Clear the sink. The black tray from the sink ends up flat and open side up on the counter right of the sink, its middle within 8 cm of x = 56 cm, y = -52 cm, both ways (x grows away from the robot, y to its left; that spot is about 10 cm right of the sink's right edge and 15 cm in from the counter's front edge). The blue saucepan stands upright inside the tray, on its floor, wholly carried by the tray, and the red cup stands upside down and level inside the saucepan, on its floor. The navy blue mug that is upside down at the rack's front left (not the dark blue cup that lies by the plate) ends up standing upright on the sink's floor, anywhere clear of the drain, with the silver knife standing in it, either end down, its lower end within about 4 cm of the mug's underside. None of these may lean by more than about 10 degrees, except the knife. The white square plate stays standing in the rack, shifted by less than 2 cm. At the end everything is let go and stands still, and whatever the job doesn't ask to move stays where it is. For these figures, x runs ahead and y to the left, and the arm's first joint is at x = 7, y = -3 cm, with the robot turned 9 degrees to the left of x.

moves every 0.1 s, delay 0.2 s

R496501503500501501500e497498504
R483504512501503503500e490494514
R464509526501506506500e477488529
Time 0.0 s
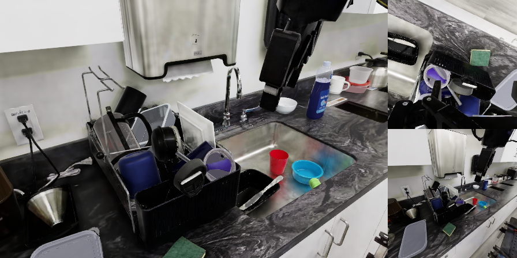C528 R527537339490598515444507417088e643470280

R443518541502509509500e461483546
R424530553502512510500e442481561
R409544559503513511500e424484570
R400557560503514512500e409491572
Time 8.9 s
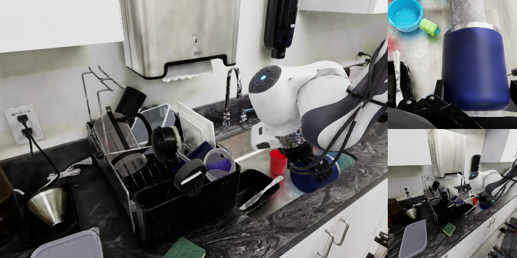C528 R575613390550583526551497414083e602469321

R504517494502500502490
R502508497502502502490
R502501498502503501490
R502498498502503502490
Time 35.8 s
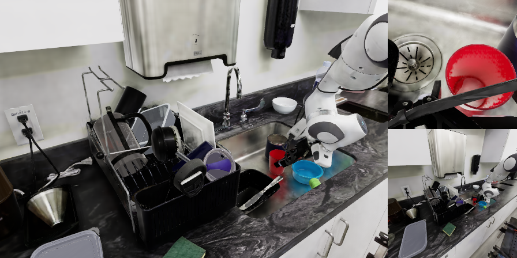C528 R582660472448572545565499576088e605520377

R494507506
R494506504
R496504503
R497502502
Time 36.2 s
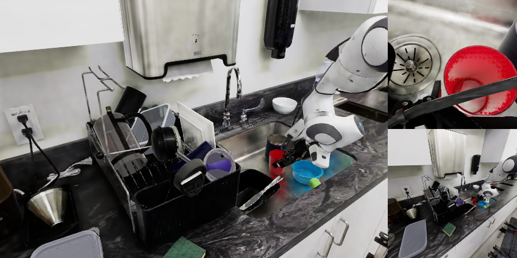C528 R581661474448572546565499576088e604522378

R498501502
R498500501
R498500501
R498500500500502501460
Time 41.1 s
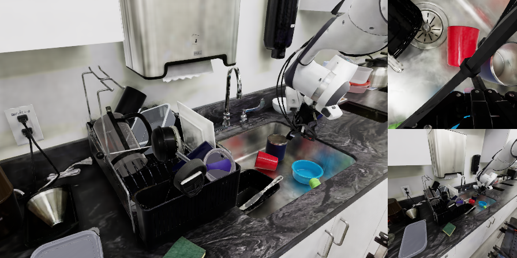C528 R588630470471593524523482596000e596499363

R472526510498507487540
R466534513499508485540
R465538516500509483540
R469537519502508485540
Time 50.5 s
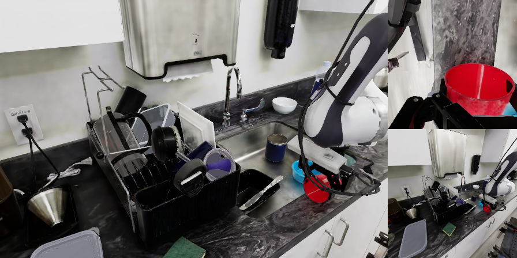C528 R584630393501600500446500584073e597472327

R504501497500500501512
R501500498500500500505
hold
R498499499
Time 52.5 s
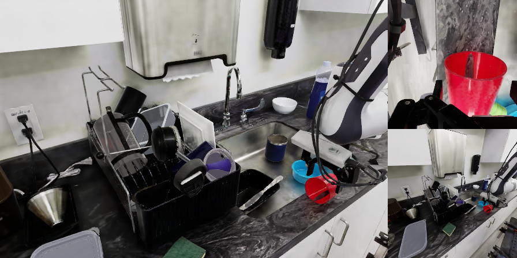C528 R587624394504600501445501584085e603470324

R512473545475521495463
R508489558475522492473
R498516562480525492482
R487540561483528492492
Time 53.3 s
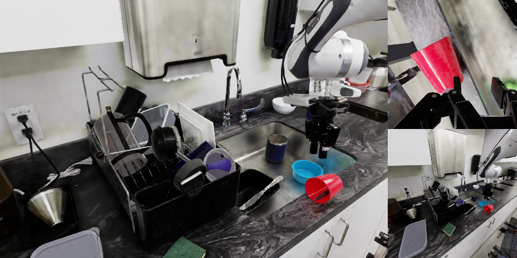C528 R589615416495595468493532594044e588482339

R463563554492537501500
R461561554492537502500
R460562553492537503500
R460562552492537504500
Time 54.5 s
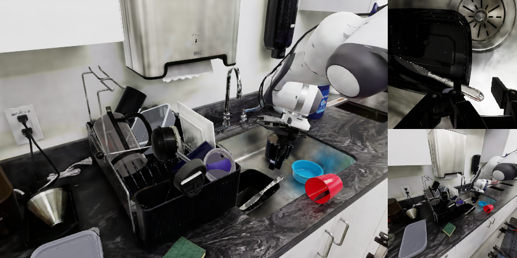C528 R571652450471592474570539559044e581524368

R486512499498501506500
R486512499498501506500
R489512498498500505500
R494508499498499503500
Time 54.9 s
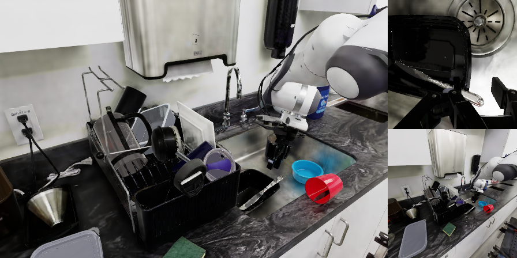C528 R569653451469591474571541558044e582525369

R497504500
hold
R499498500
R500497499
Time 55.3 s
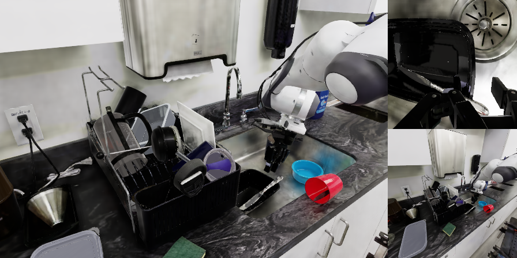C528 R567656450466590472570544557044e582528370

R500498499
R501499498
R501499498
R501499498
R501499498
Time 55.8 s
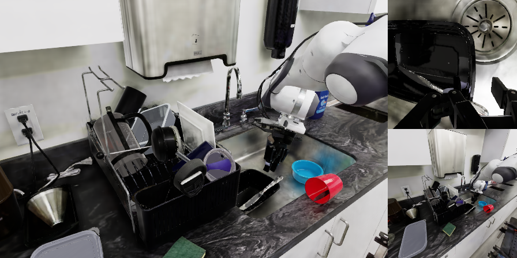C528 R566656451466590472569544557044e583528370

R501499498
R501499498
R501499498
R501499498
R501499498
R501499498
R501498498
R500498499
R500498499
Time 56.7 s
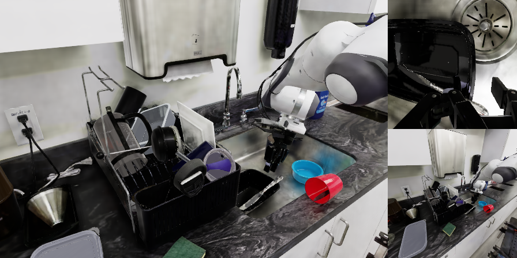C528 R567656451466590472569544558044e583528370

hold
hold
hold
hold
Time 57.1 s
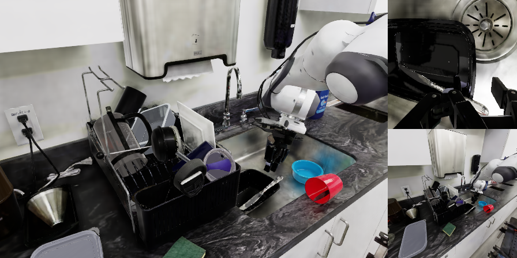C528 R567656450466590472569544557044e583528370

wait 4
R496509501500499499500
R491518500500497499500
R491518500500497499500
R491524499
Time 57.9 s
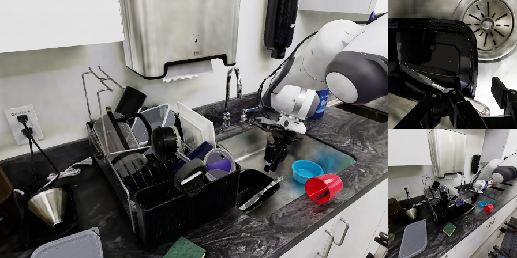C528 R566655450466590472569545557044e582528370

R492527501
R494523503
R494523504
R494521505
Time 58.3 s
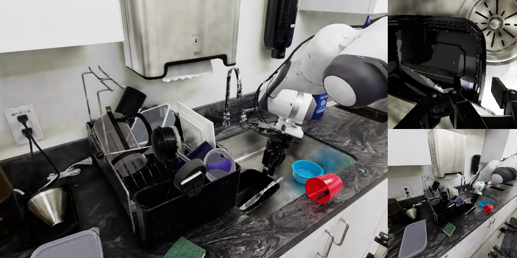C528 R564659447466589470568545558044e581529370

R494520506
R494519506
R493519506
R493519506
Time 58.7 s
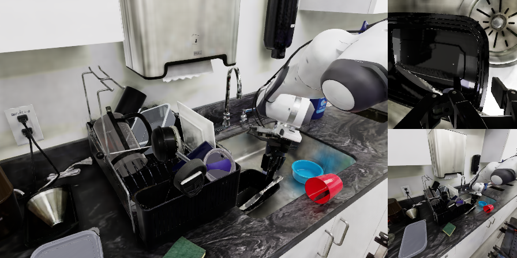C528 R563663446467590470568544559044e581531370

R493519506
R493517507
R494515507
R495512508
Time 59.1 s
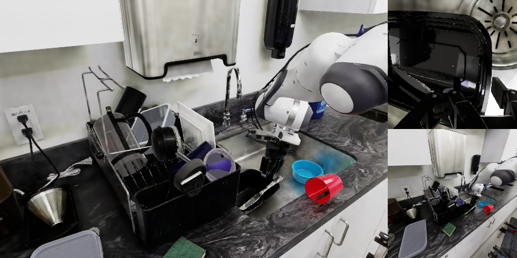C528 R562665445468590470568544559044e580532370

R495511509
R495510509
R495510509502501501460
R496509508501501501460
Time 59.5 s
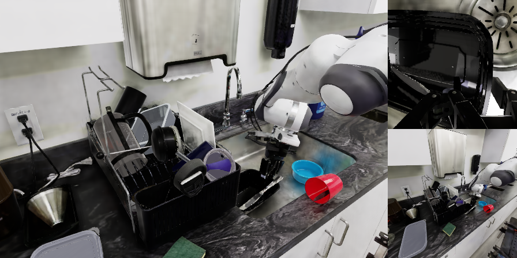C528 R562666445468590470567544559044e580533370

R498507505500501501460
R499504504500501501470
R500501503500501501479
R500498502500501500489
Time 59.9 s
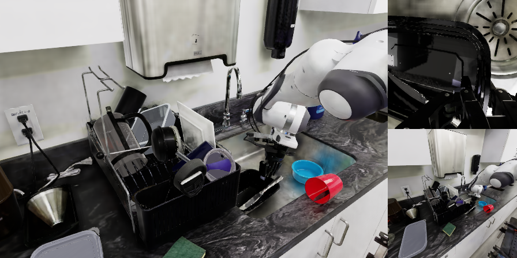C528 R561669447468590471567543560016e580536371

R499498500500501500492
R499498499500500500492
R499499498499500500492
R499499498
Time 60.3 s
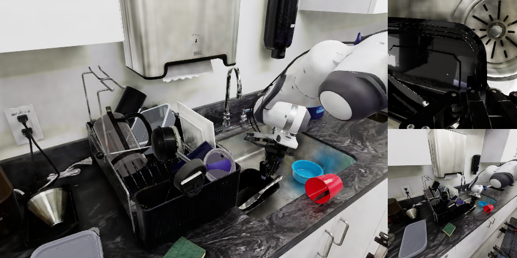C528 R561669448467590471567544560008e581536371

R500499498
R500499498
R500499498
R500499498
R501499498
R501499498
R501498498
R501499498
R501499499
R501499499
R501499499
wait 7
R500486500
R500472500499500501492
R502448501498498503492
R505427501497497504492
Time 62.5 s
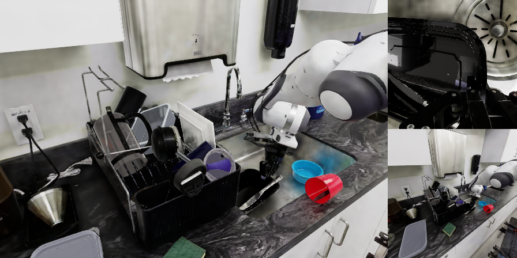C528 R561668447467590470567544560008e581535371

R513412503498489504492
R519405504498483504492
R524406506499475505493
R527411510500469505492
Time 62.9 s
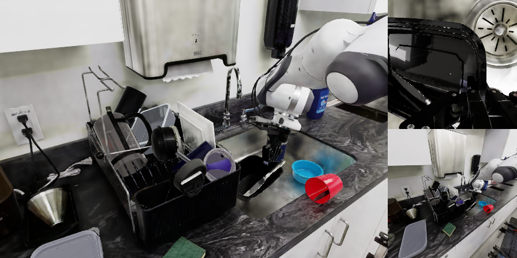C528 R563650450468589466562547563008e584527371

R530426513501464505492
R532439515501462505492
R532458515501460504493
R532472515501459503492
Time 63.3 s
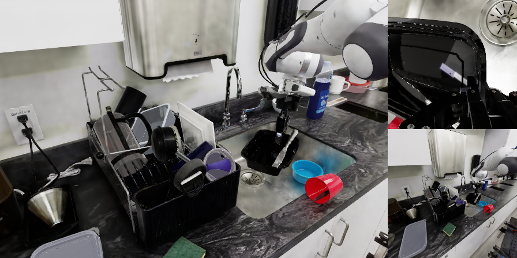C528 R573622453477587457540549578008e591517371

R531489515500458502493
R530502515500458501492
R530513514500458501493
R530517514500457501492
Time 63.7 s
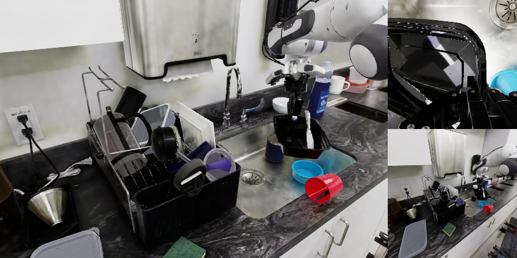C528 R585609457493587452508548587008e596519374

R529517513499457501492
R529515513499457501493
R530514514500457501493
R530514515501457501493
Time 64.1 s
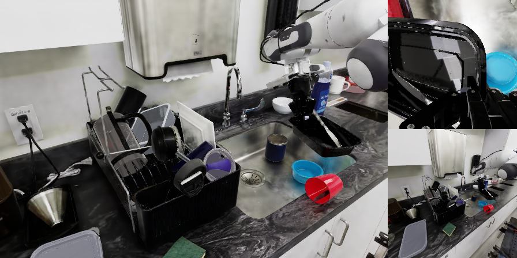C528 R597611460513587453474549583008e597525376

R530514512500457501492
R530512507500457501493
R531508504499457501492
R531505501499458501492
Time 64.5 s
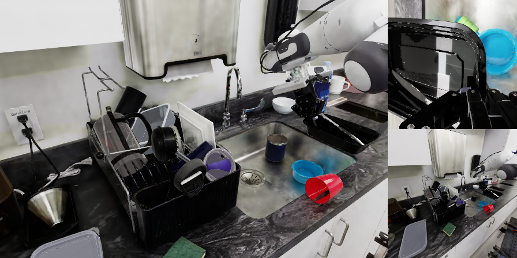C528 R609615466531587463444548567008e595525376

R531504499498458501493
R532504498498458502492
R532504497498458502492
R532504497498458502493
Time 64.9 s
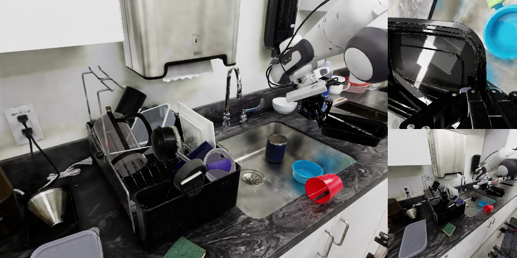C528 R620618471545587479423549540008e592518372

R532505496498458501493
R531506496499459501492
R524517494499465501493
R517527493499472501493
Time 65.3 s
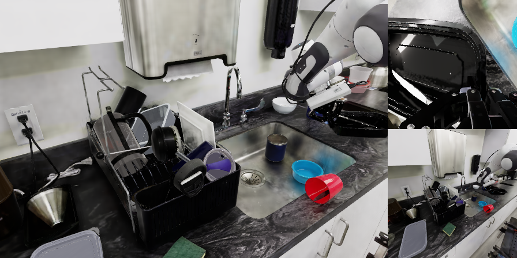C528 R632620475550587497414550507008e593510369

R508532493499481502493
R501532495499488502493
R497522498499492501493
R497513502500494501492
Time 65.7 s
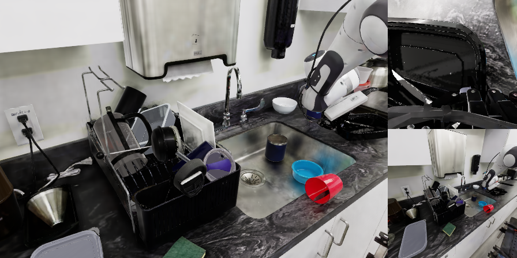C528 R638627474549587508415550486008e595507368

R498506503500495500493
R499502504501496501493
R500501504501496500493
R500501504501496500493
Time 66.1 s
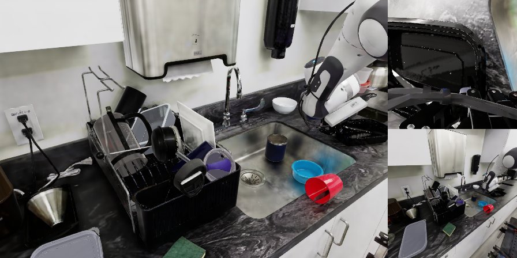C528 R637631473549587509415549483008e595509369

R500502502500497500530
R501502500500498500530
R501502500500499500528
R501501499500500500518
